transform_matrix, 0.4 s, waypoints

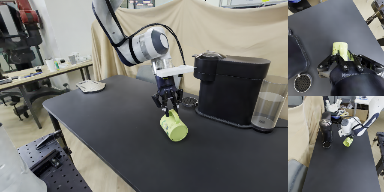R 542 -100 112, -19 -40 -90, -92 40 2, 34. Camera 89 -421 472, 61 65 -45, 71 -71 -6
matrix: -0.350 -0.918 -0.188 0.542 -0.826 0.396 -0.400 -0.100 0.442 0.015 -0.897 0.112; gripper: 0.034

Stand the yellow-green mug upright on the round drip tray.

matrix: -0.272 -0.909 -0.315 0.551 -0.596 0.417 -0.686 -0.107 0.755 0.001 -0.655 0.112
